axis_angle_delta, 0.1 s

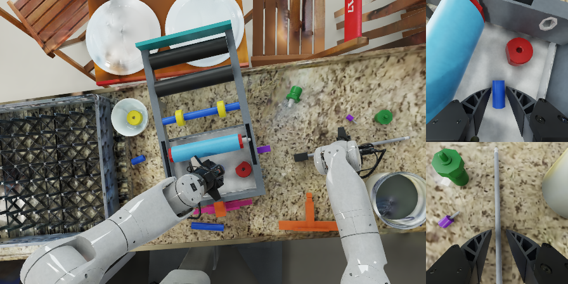R 453 -509 14, 7 -36 -93, -98 -19 0, 28. L 380 -96 53, 18 -29 -94, -85 -53 0, 39. Camera 476 -204 1101, 0 12 -99, 1 -99 -12

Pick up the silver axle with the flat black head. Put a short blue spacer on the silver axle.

right rotation: 0.25 -0.47 -0.85 0.1; gripper: 2.4
left position: 0.0 0.0 0.0; rotation: 0.28 0.93 -0.23 0.1; gripper: 3.4
